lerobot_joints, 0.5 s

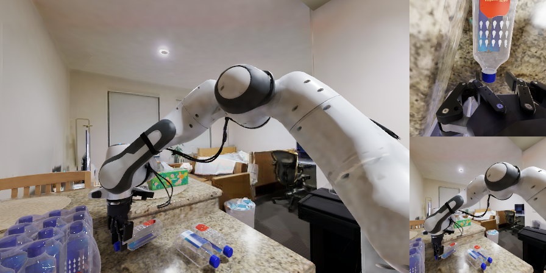R joints 1 37 19 -95 -16 131 -71, 659 213 43, 5 0 -100, -99 -15 -5, 57. Camera 32 397 400, 72 -70 2, -70 -72 -2
{"j1.pos": 1.5, "j2.pos": 36.7, "j3.pos": 19.4, "j4.pos": -94.7, "j5.pos": -15.9, "j6.pos": 131.2, "j7.pos": -70.8, "grip.pos": 65}

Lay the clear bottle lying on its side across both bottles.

{"j1.pos": 2.3, "j2.pos": 38.5, "j3.pos": 18.6, "j4.pos": -94.5, "j5.pos": -16.7, "j6.pos": 134.2, "j7.pos": -69.3, "grip.pos": 64}
